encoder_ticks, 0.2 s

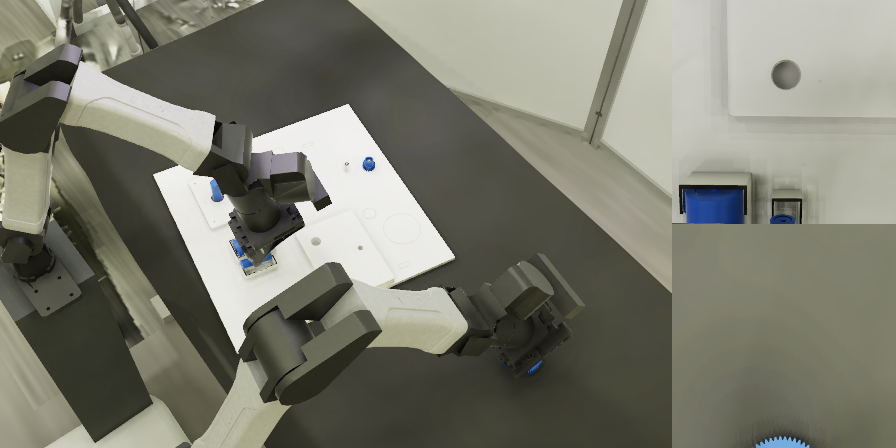R joints -12 117 74 -1 0 0, 495 -349 29, 71 -14 -69, -20 -98 0, 50. L joints -40 108 77 -47 -7 -27, 274 21 43, 23 -5 -97, -21 -98 -1, 12. Camera -62 -598 1098, 37 45 -81, 78 -63 0
1917,3377,2891,2031,2048,2048,50,1592,3279,2926,1516,1973,1743,12

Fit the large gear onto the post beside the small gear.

1917,3377,2891,2031,2048,2048,50,1593,3279,2931,1516,1977,1743,0
